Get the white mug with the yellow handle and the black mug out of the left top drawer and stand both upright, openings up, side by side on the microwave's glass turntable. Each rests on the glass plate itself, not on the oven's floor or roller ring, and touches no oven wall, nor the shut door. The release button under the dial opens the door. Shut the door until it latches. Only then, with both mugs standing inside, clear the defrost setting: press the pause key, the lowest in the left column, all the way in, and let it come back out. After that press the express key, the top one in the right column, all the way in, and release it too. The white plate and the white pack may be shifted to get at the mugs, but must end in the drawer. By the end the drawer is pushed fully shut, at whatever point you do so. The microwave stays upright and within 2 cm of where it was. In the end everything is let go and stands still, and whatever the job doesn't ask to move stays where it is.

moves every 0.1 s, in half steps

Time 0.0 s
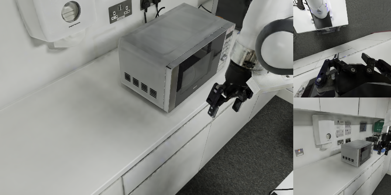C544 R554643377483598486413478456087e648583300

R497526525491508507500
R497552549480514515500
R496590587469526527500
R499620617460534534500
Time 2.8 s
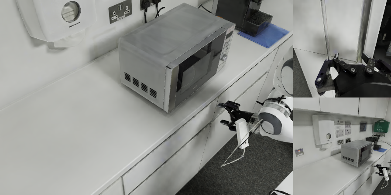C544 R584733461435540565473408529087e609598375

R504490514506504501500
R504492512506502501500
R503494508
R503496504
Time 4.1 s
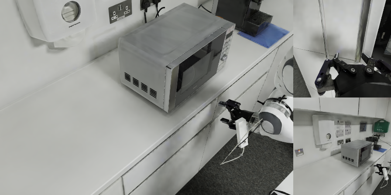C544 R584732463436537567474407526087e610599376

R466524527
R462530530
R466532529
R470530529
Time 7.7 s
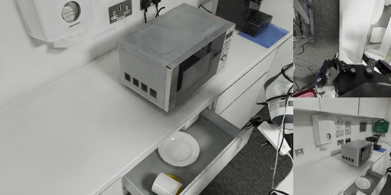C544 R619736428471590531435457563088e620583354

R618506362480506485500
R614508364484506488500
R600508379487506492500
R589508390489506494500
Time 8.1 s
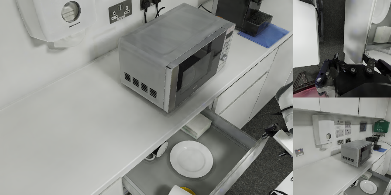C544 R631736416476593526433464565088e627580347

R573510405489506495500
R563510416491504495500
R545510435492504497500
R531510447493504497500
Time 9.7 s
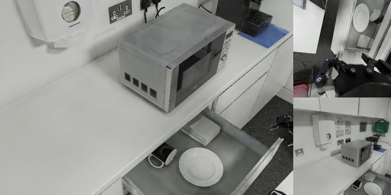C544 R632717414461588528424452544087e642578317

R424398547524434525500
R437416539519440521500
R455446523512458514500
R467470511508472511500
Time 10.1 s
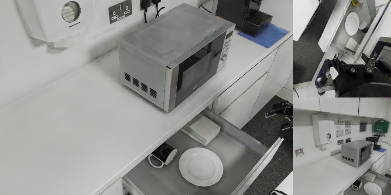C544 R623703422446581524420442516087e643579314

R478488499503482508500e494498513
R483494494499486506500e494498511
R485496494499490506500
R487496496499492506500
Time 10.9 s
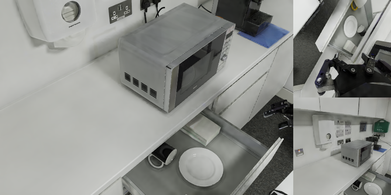C544 R621702422443579520421440510087e643579316

hold
hold
hold
hold
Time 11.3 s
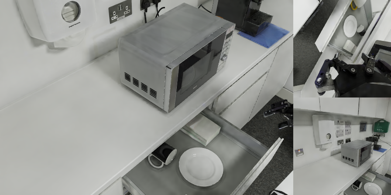C544 R621702422442579521421439510087e643579316

R469510494491514509500
R442520490482526517500
R404538481468542527500
R377554473454554531500
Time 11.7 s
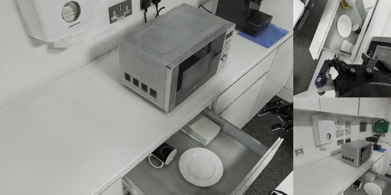C544 R615703422437574523429433521087e642579318

R366562471444562530500
R368568470435564526500
R372570470430564522500
R377570471428566520500
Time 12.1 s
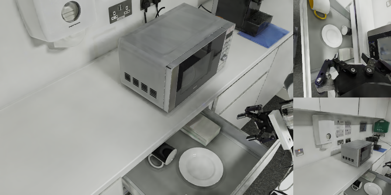C544 R593709419429567523455432558087e638578327

R381570473428566516500
R383572474427566513500
R382572479427568511500
R378572479427568511500
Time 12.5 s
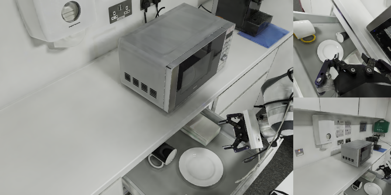C544 R570718415427564524491456590087e626579338

R376578481428570508500
R376582481428570508500
R379586485430572506500
R381590487434574505500
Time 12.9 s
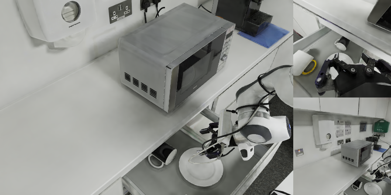C544 R552725413429565527522485596087e614581345

R394588493442568504500
R406586495448564503500
R429578500458554502500
R446568504464546501500
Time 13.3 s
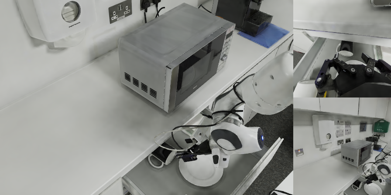C544 R534736413434567533553511584087e598589352

R472548500475530497500
R492530497481518495500
R505516493487510494500
R510508488489508494500
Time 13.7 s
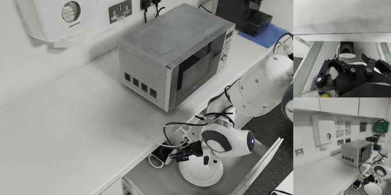C544 R530740414435568534560517578087e592592355

R512504486491506493500
R512504486491504493500
R508502487493502493500
R504498487495502497500
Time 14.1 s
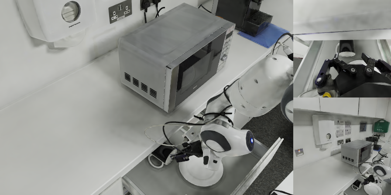C544 R532741413438571534562518576087e592592355

R501496492
R501494496
R504494499
R505494503
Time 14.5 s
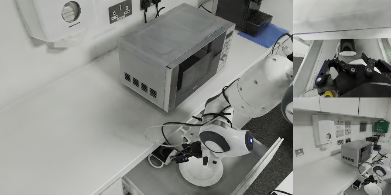C544 R531742412438572533562519576087e592592354

R504494501
R504496501
R504496501
R504498499
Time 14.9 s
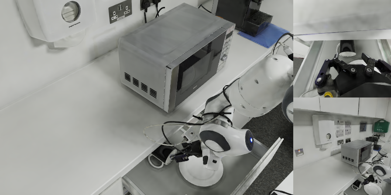C544 R531741413438571533562519576087e592592354

R504500497
R503500495
hold
hold
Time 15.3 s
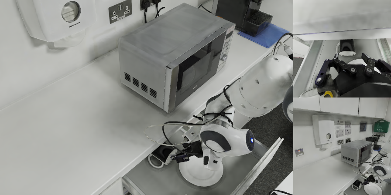C544 R532741412438571533563519576087e592592354

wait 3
R486512504
R475522508
R463534511
R456544516
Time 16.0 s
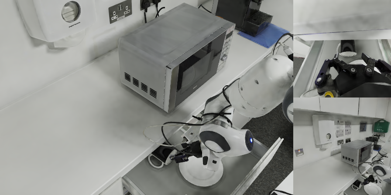C544 R530741412438571533562518576087e592592354

R453554521
R455560523
R459558524
R461556524e442550518
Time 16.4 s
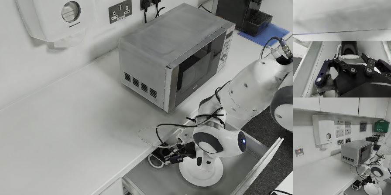C544 R526745414438571533561518577087e587596356

R463552524e445548514
R465548521
R465546521
R467546523
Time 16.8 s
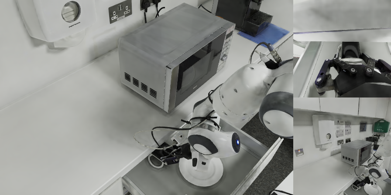C544 R522749415438572532561518577087e583600356

R475540522499506504500
R482534519499506504500
R488528514
R490524512e476522503
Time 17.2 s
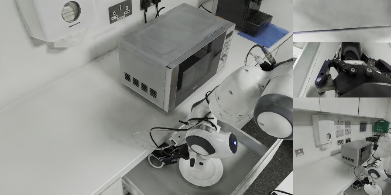C544 R521751416438571533561518577087e581602357

R490520512e478520501
R489520510
R491520507
R493518505
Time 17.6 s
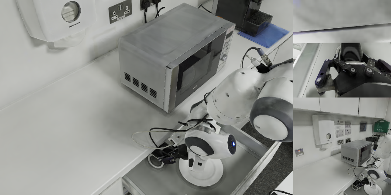C544 R520752417437571533562519576087e579603357

R497512505
R499504504
hold
R500494500
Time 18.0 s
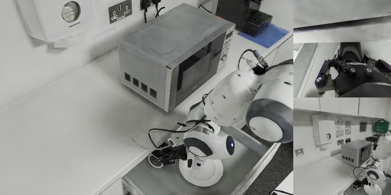C544 R520754418438571534563519576087e578605358

R502494498
R502494498
R502494498
R502494498
R502494498
R502494498
R502494498
R502494498500500500460
R501494496500500500460
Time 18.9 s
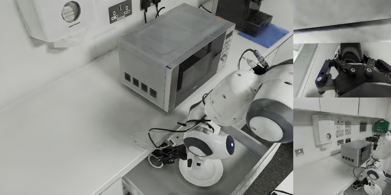C544 R519754418437570534563519576082e578605358

R503496495500500498460
R503498495500500498460
R504498497500500498460
R504498497500500498460
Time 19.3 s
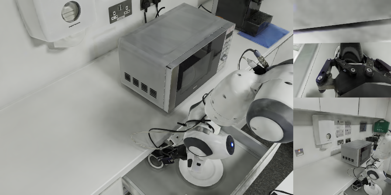C544 R519754418438570534562519576080e578605358

R504498497
hold
hold
hold
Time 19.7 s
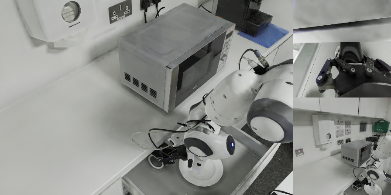C544 R520754417438571533563519576080e578604357

hold
hold
R501496492498500498490
R503494481495502497490
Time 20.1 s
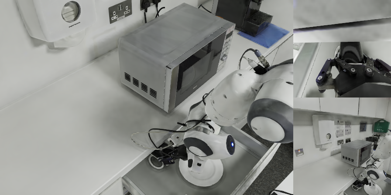C544 R520754417439572533563519575080e578604357

R506492471493502493490
R505490463491504493490
R504488457489504494490
R504488457489504494490e502484469
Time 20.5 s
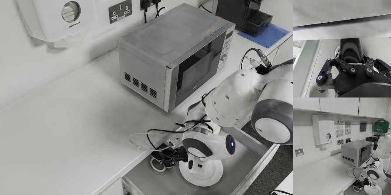C544 R522753413443576531565518574080e579602355

R504486459489504494490e502484469
R506486461489504494490
R509486464489504494490
R514484470489504494490
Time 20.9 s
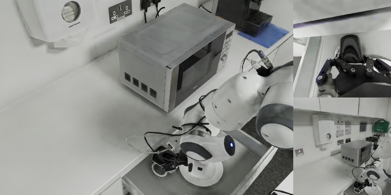C544 R524752406447580529568519571080e579600351

R521484475489504494490
R523484475489502494490e514480482
R529482480489502495490e518480483
R534482485490500497490
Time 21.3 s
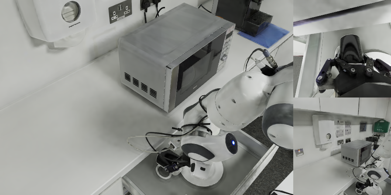C544 R528751403452584526571520567080e581598349

R543478502492500499490
R551474519
R555468534
R561462544501500506490
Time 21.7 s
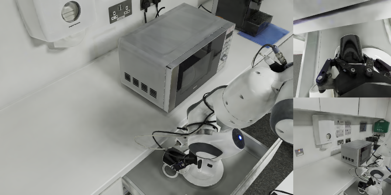C544 R536749404454585524572520566080e585595349

R563452543503500506490
R560444540503498508490
R552430527501498508490
R549420517501498506490
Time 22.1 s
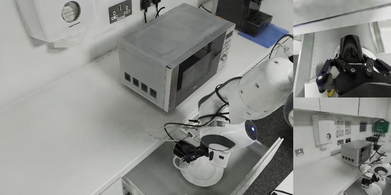C544 R545744409454585526573519566080e591591350

R543416506
R540416500500500502490
R524436499
R510458499
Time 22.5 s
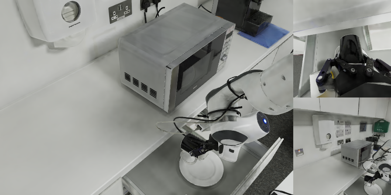C544 R553733410455585526574519565080e602585346

R498476500
R494488503
R493494507
R491494507
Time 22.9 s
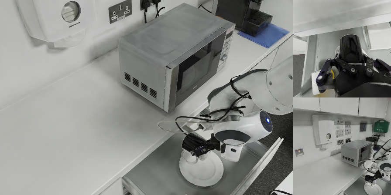C544 R553732409455585526574520565080e604584344

R491494507
R491494507
R493494507
R493496507
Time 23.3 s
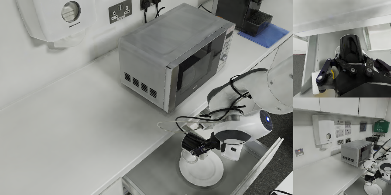C544 R553731410454585526573520566080e604583344

R495498505
R496500503
hold
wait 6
R488474484503500508490
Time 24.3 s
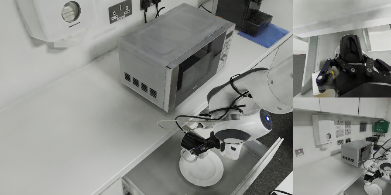C544 R552731410453585526573520566080e605583344

R475444469506500513490
R461412453509500521490
R451386440512498525490
R446376437512496525490
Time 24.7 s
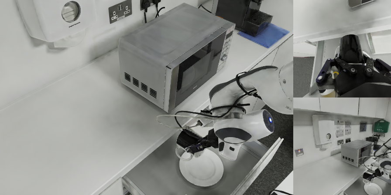C544 R545722407446579528571525566080e611581339

R445376441511496521490
R443386452510496517490
R436398463508498513490
R424414475505498509490
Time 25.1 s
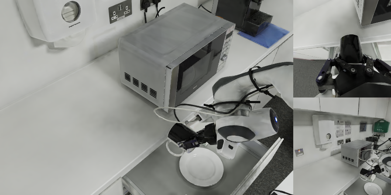C544 R535705401437571530566529569080e621578332

R409424489503498506490
R382436507501500504490
R359448520
R341476533
